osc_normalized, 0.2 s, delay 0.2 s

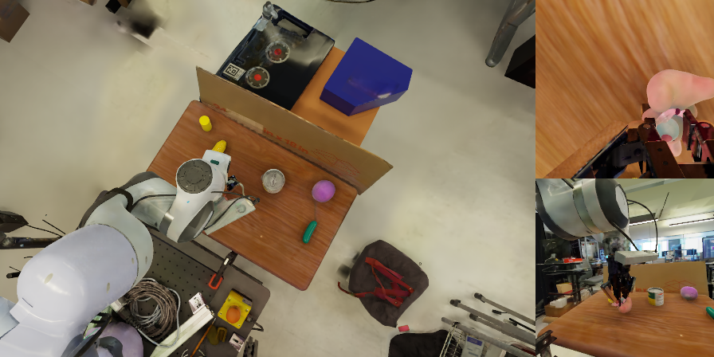R 501 12 46, 3 0 -100, -88 47 -2, 25. Camera 461 -167 1056, 15 8 -98, 54 -84 1

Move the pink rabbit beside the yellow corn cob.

[-0.001, 0.000, 0.004, 0.000, 0.000, 0.000, 1.00]
